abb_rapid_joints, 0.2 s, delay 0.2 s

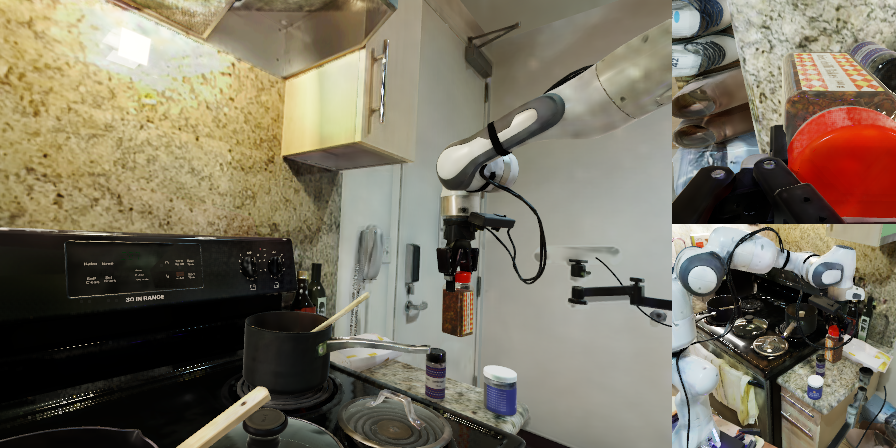R joints -2 3 -36 -108 1 110 -11, 455 -348 251, -2 -2 -100, 43 90 -3, 57. Camera 343 525 360, 46 -89 3, -89 -46 5
MoveAbsJ [-1.9,3.0,-35.8,-107.7,0.7,110.5,-10.7], vmax, fine, tool0;
g_MoveTo 57.0;

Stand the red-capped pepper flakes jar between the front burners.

MoveAbsJ [0.4,-14.4,-30.2,-123.1,-7.3,110.8,-1.0], vmax, fine, tool0;
g_MoveTo 16.9;
